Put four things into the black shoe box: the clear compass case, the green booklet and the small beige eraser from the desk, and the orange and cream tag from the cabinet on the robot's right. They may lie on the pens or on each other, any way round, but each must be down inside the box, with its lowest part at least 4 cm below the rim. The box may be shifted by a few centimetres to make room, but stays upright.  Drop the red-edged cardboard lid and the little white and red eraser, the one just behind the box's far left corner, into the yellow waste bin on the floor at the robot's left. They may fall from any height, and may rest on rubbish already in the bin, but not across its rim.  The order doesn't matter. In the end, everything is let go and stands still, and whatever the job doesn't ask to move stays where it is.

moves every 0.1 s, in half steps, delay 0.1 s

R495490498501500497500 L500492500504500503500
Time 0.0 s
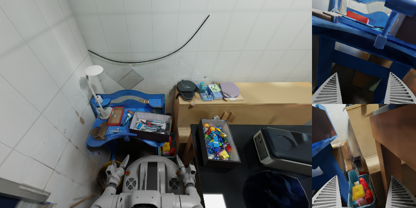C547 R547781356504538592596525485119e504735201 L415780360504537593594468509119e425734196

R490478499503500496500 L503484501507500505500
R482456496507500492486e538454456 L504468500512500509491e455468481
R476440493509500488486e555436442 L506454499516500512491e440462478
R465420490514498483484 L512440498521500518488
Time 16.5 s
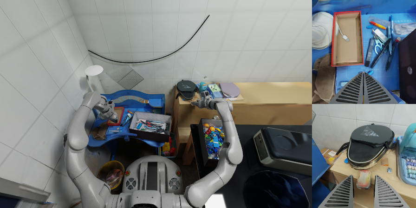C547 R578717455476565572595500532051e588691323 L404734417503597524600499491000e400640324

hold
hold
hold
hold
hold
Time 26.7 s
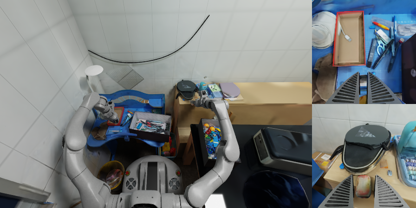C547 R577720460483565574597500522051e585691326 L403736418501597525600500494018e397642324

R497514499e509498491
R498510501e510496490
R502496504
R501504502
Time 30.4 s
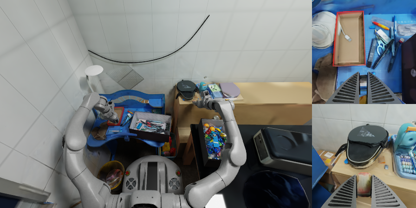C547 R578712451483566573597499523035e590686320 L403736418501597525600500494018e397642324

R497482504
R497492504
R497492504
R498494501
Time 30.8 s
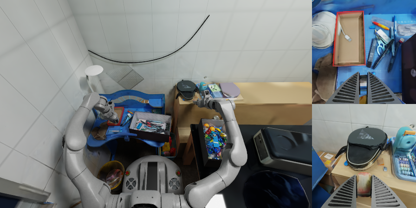C547 R579711452483565574597499522035e590686320 L403736418501597525600500494018e397642324

R498496501
hold
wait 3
R490500494498502501500 L504490503
R480498488 L508482502
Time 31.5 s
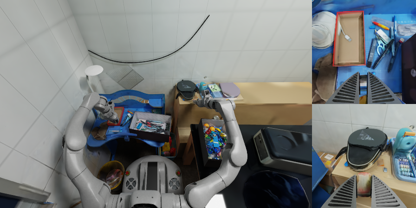C547 R578710452484565574598500522035e590685320 L402735418501597525600500495017e399641324

R456498474495502498500 L518472504
R444504465492502498500 L519468506e583476502
R463506475495500498500 L518470508e581480501
R463506475495502498500e502486492 L528458510504506503500
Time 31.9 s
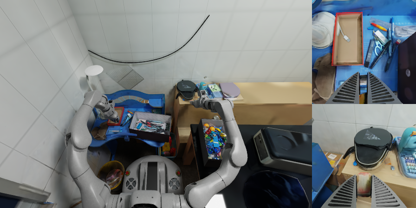C547 R569709447484567573598500521035e590684320 L405732418502597524600499495017e407639324

R449504466493504499500e502478492 L542454506505506502500
R451480472496502497500 L540458506505506502500e526484486
R451484472496502497500 L551466502509508500500e507474471
R441496468492502498500 L564470497511512499500
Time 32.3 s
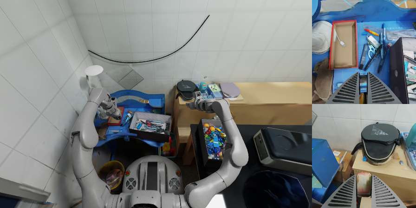C547 R559709440486571569598501519035e589682319 L413725419502596528600500490017e415635321

R442496470494502497500 L565468498512512498500
R442494473495502498500 L567472497512512498500
R439498472495502498500e494466494 L571478495512514498500
R437498473494502497500e490458494 L574480494514516497500
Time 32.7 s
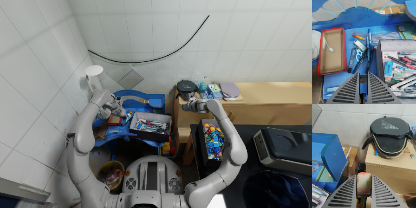C547 R547712434488576564599501517035e588678320 L427720418507594534598500481017e415629314

R458478486 L544486497510508497500
R458486486497502499500 L542492497506506499500
R448504476492502498500 L562498496506508499500
R438504475492500498500e480456502 L575498495508510498500e501490481
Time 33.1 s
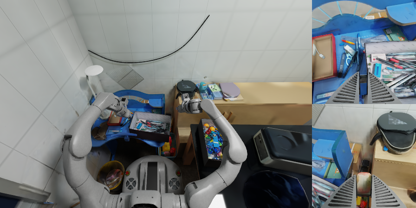C547 R537711429490578561599501515035e586672320 L439719417511592539597499475017e415626309

R435504474492502498500e478450498 L565510498506506499500e500494488
R429488475495502498500 L556524499504502500500
R432494476494500497500 L554528498
R435510474492500498500 L542538497
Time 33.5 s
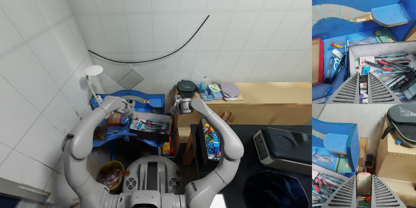C547 R524712424491582556599501514035e581664321 L451722416512590542596500472017e417625308

R435514474492502498500e467456502 L530548500e492506511
R437516473492502498500e465450499 L524552498e484510516
R436510478 L515558499
R438530479496500497500 L506562499
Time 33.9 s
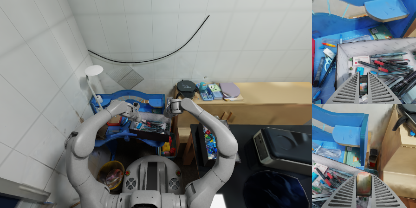C547 R511716419493585552599501512035e575658322 L456732416512590542596500472017e417627310

R450538480 L502556499
R465552485e487494505 L497550499e469514519
R473568488 L498548501e464518522
R477550492 L500540500
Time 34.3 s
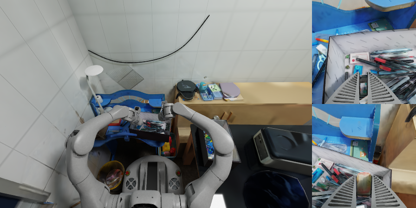C547 R503726416494586551599501512035e573657323 L456742416512590542596501472017e414629313

R485556494 L500530500
R491572496e496496500 L500522500
R495556496e493486495 L500516500e475510509
R493532499 L498512501e472512511
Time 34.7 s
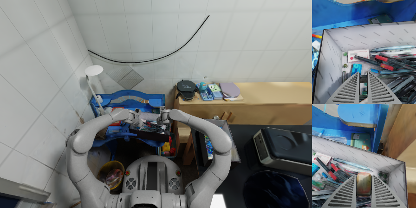C547 R501738415493587550599501511035e573658324 L456746416512590542596501472017e411631316

R496540502 L497512499
R499542498 L499508498
R501534497
R501522497e495492498
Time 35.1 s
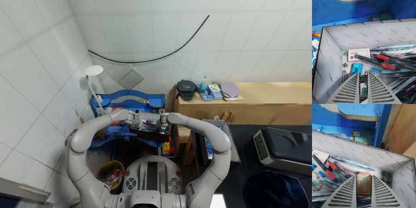C547 R500744415494586551599500512035e572657324 L456748416512590542596500472017e408632317

R501516497e492486498 Le480508504
R497500499500500500515 L500500500502502499515e480508504
R497498499500500500515 L496506497499500498515
R499500498500500500510 L500500500500500500510
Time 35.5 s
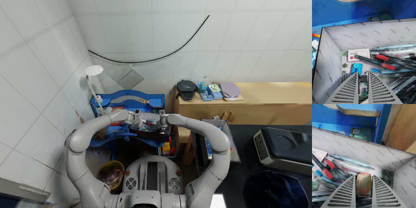C547 R501746415494586550599501512046e572656324 L456749416512590541596500472029e407633318

L504494503
L502494504
hold
hold
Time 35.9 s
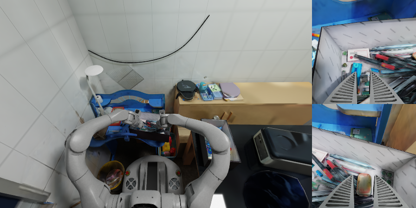C547 R501746415494586550599501512047e572656324 L456748416512590542596500472030e407633317

R500484500 L498486501
R500468500 L500474500
R500434500 L499442498
R500406500 L501418497e489490483
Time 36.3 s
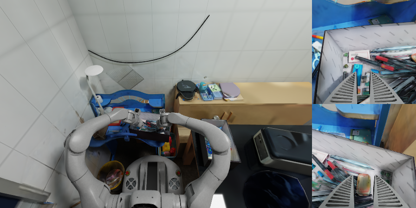C547 R501740415494587550599501511047e571654322 L456742416512590542596500472030e406632316

R515406506506504499500 L498404505e488492486
R529418507511508499500 L492410507499502498500
R548444508518516499500 L479434523501508497500
R563466511523522501500 L471452539505514497500
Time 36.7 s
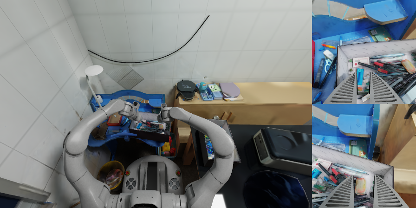C547 R506725416498583556600500505047e573650317 L455724419514589543595500469030e405631315

R545482507516516500500 L476482527502510499500
R538484507514514501500e515486469 L473500531501510497500
R549488510518516499500e515484465 L467504543504516495500
R542482509518514499500 L463508541503514496500
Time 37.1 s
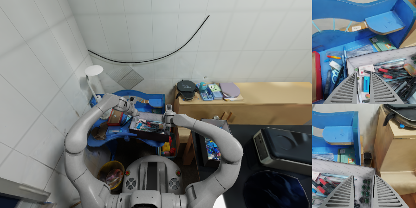C547 R517723417505576565600500492047e578648311 L449720428520587545591501459030e402634318

R526484506512508500500 L469510531501510497495
R519490506507506501500 L476510527501510497495
R514494504506504499500e495484487 L479508523501508497500
R511496503504504498500e491478487 L483508519499506498500e511502508
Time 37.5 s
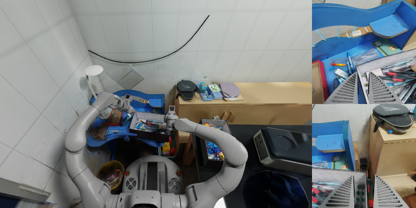C547 R522722418509572569599501487047e580647307 L443720435524586546588501453025e398638321

R504490503504502500500 L487506514499506498500e516496505
R504494503 L496494514
L497494511
Re492488493 L494498510502504499500
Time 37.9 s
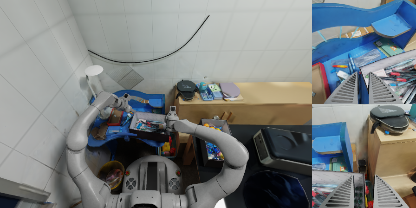C547 R523721418510571570599501486047e579645306 L441720437526585545587500450025e400639322

Re490486494 L493502508
R498494501 L495504507e512496500
L496502509502502499500e513494499
L501492511502504499500
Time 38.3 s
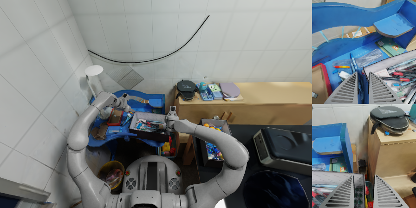C547 R523721418510571570599501486047e578644305 L439722439527585545586500449025e401639323

L503494505
hold
L498506496
L498506496
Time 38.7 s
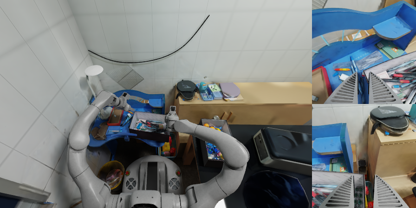C547 R523721418509571570599501486047e578644305 L439720440528585545585500448025e402639323

L499504498
hold
hold
hold
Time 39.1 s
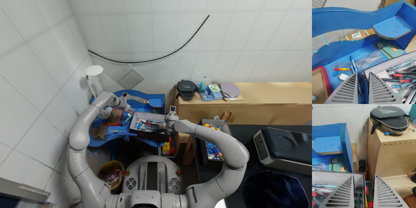C547 R523721418509571570599501486047e578644305 L439721439528585545585500448025e402639323

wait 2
R500510500
R500518500
R498534501
R498548501
R499554498499500498500
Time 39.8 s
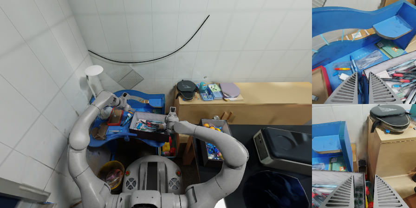C547 R523726419510570570599501485047e578645306 L439721439528585545585500448025e402639323

R499554498
R499546498
R499538498
R497524499
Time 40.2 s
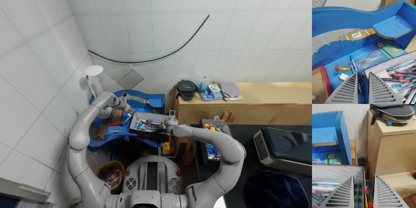C547 R523734419510570570599501485047e578647309 L439721439528585545585500448025e402639323

R497518499
R499510498500500500492
R499506498499500498492
R500504500499500498484
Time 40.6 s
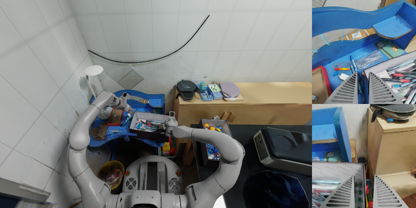C547 R522736419510570570599501485039e578647310 L439721439528585545585500448025e402639323

R500504500500500500484
R499504498500500500484
R499504498500500500485
R500502500500500500488
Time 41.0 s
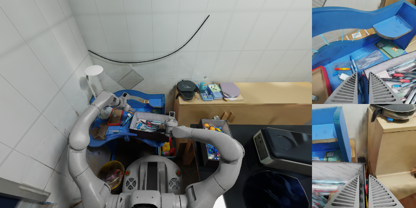C547 R523736419510570570599501485011e578647310 L439721439528585545585500448025e402639323

R500500500500500500492
R500500500500500500494
R498500501500500500495
R498500501500500500495
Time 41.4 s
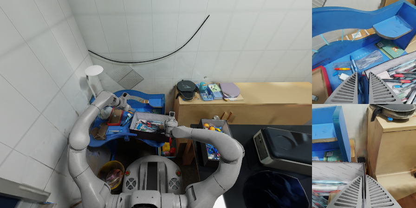C547 R523736419511570570599500485006e578647310 L439721439528585545585500448025e402639323

R497500499500500500495
R500500496
R501498493
R504498486500502500495
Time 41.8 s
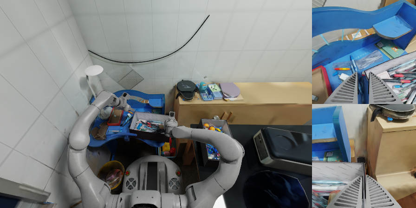C547 R523736418511570570599501485005e578647310 L439721439528585545585500448025e402639323

R507498480
R510498476500506500495
R512498473500508500495
R511498471500506500495
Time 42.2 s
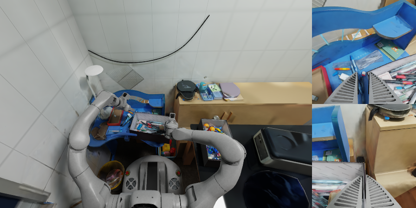C547 R524736414513570570598500481005e579647308 L439721439528585545585500448025e402639323

R510498469498506501495
R513498470498506501495
R511496471500506500495e499484482
R512496475e496482484
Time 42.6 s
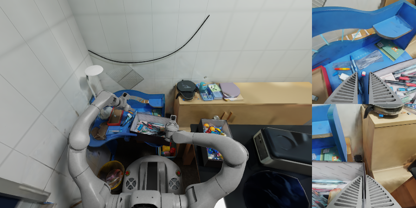C547 R526736408515571569597501478005e580646306 L439721439528585545585500448025e402639323

R509496479502504499495
R506496485
R505498488
R503498494
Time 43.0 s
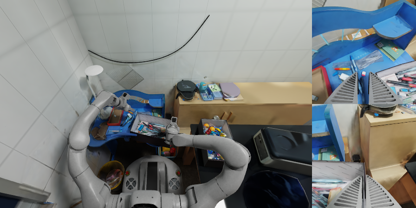C547 R527736405517570569597500476006e579644304 L439721439528585545585500448025e402639323

hold
R500498500500502500535
R500498500500502500535
R502498499500502500525
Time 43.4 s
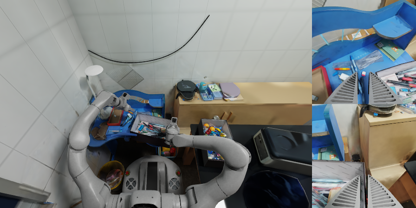C547 R527736405517570569597500476035e579644303 L439721439528585545585500448025e402639323

R503498501500500500505
hold
hold
hold
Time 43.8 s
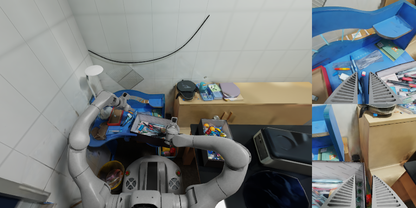C547 R527735405517570569597500476038e580643303 L439721439528585545585500448025e402639323

R500492500
R500484500
R500466500
R499450498
R498440501500498500500
